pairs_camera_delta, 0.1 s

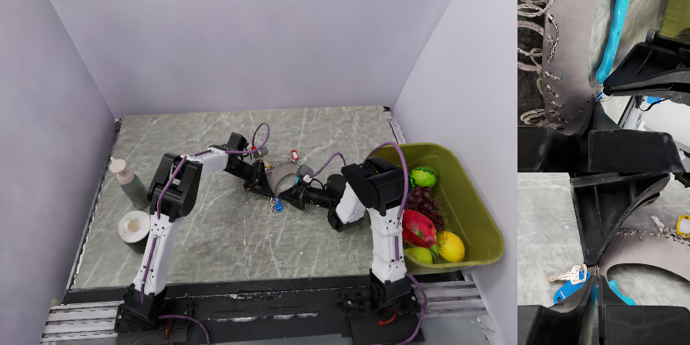R 78 76 979, -93 -20 30, 35 -76 54, 4. L 40 69 991, 85 41 33, 48 -39 -79, 2. Camera 881, -2 -57 -82

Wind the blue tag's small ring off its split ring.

R: position x=+0 y=+1 z=+2 rotation rx=-0.3 ry=+0.3 rz=+0.1 grip=-3 | L: position x=-1 y=-2 z=-4 rotation rx=+0.4 ry=+0.3 rz=+0.2 grip=-2
